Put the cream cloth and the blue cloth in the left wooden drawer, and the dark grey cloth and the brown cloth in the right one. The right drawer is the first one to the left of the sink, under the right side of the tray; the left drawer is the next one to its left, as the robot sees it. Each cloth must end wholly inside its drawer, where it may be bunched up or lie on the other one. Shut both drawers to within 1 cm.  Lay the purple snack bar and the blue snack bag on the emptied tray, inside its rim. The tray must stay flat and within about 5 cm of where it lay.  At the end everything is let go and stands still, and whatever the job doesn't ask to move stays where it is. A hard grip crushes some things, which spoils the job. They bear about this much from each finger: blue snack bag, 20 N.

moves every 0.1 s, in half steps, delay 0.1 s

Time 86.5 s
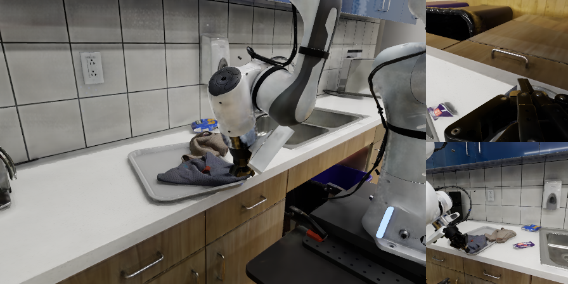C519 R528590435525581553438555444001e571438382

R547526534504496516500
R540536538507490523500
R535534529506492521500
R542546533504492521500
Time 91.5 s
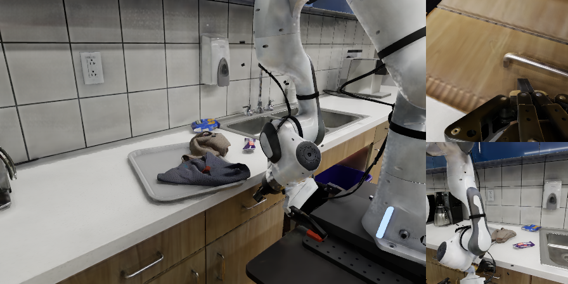C519 R540625466481568571431541441001e550463416

R503548489492500497500
R514544484487504493500
R523538470478508489500
R525534458469510484500e520500521
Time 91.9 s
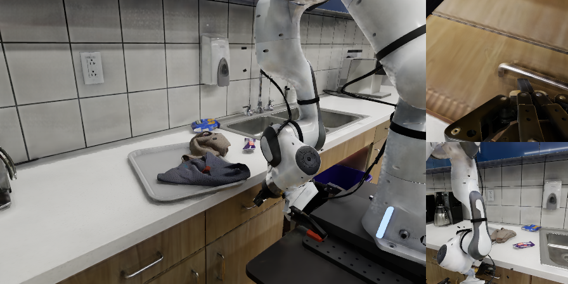C519 R541628465482570569431541441001e552465420

R536530443460516480500e528492519
R549530425451520475500
R562530410448520477500
R558520412452516482500
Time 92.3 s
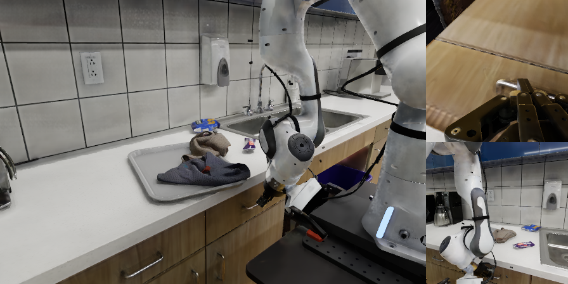C519 R546630458492581558430537439001e555463422

R545512430462512488500
R550506431462512492500
R557502428461512493500
R553500437466510495500
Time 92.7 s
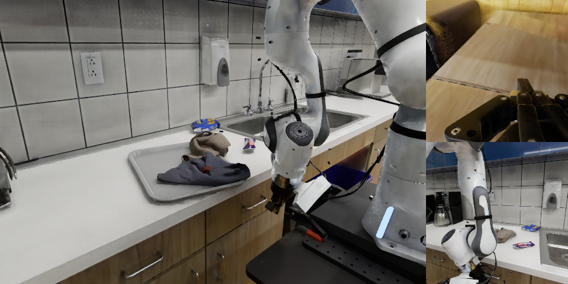C519 R552632449499590543429530436001e558462424

R556496438466508499500e556494534
R557496435463506503500e574496543
R551496438468506503500
R545496448476504501500
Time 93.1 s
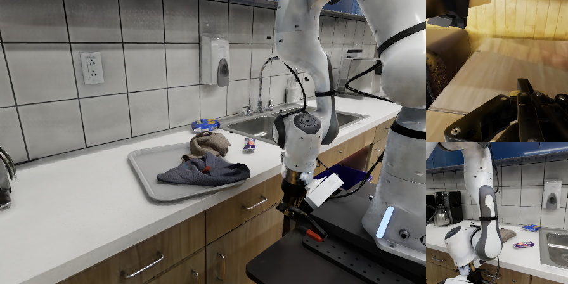C519 R561632438501597525426518435001e566461428

R533496454482502500500
R519496454485502501500e538498517
R504496464489500501500e529498512
R501496475491502500500
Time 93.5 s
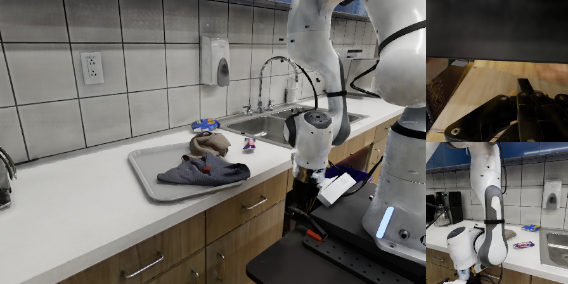C519 R567632433502598518426513434001e573461432

R493474495497502499500
R483454506501502497500
R481430507507502496500
R485414506511502495500
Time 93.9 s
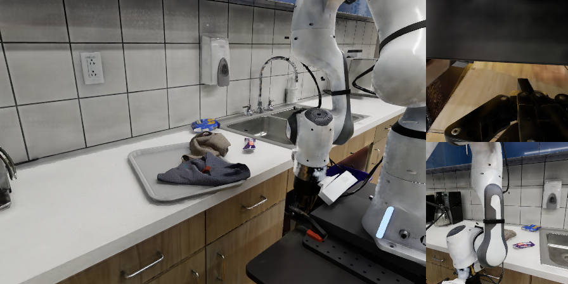C519 R567629433502598517426513434001e575459431

R491428500509502495500
R493450495505502497500
R496472493
R503488492
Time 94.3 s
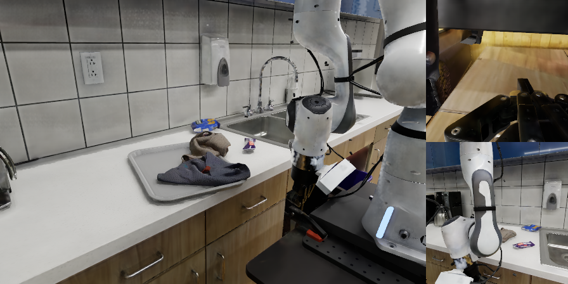C519 R565620434503597523427518434001e574451421

R504496494496504497500
R502500495496504497500
R500500496e501500502
R496500497e504500503
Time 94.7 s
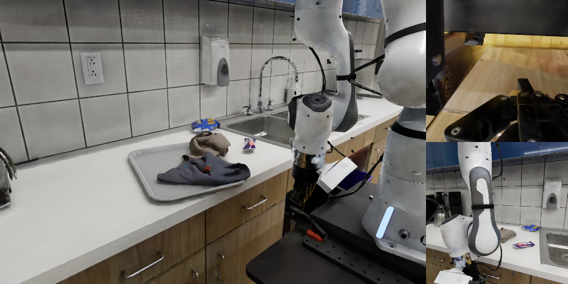C519 R566619433504597523426518435001e575450420

hold
hold
hold
hold
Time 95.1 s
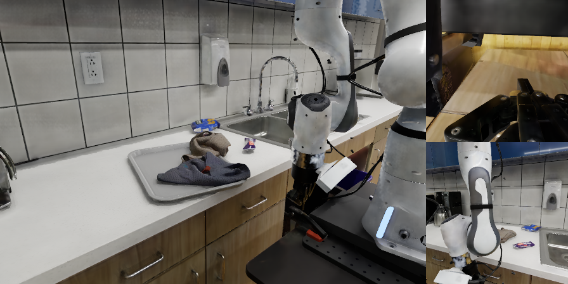C519 R566619433505597522426518435001e575450420

hold
hold
hold
R496500500
R496500500
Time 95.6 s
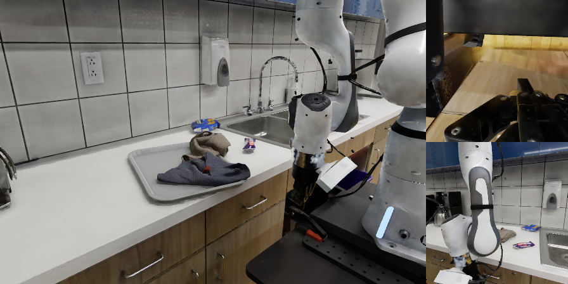C519 R566619433505597522426518435001e575450420

hold
hold
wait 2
R481500525513498503500
R461502547525494505500
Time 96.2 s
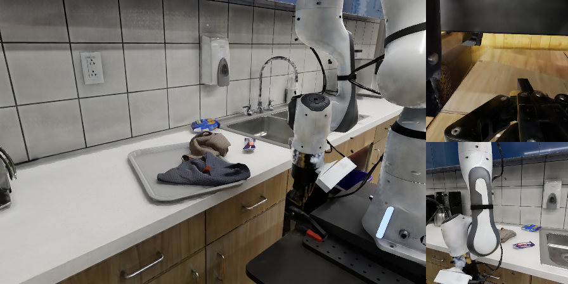C519 R565619433504597522426518435001e575450420

R456502554528494506500
R446502561534494509500
R443504568539492511500
R451506554534494509500
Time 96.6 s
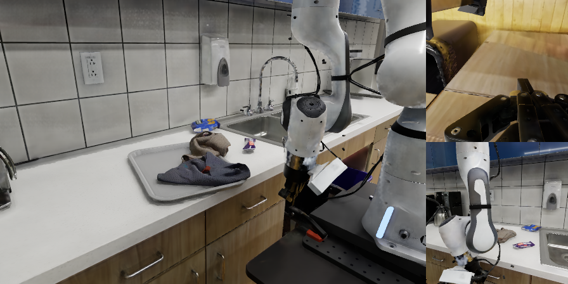C519 R559619442502594535428526435001e574450419

R446510552536490513500
R442516557540486516500
R435524562544484520500
R430530561545482522500
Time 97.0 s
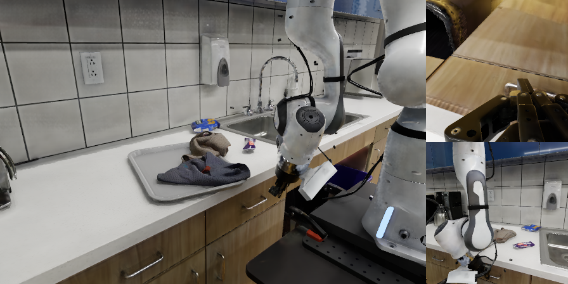C519 R553617451496586551430534437001e572450419

R429544554535486520500
R431552545523488518500
R444550531510492515500e464562548
R456550523504494512500e472556541
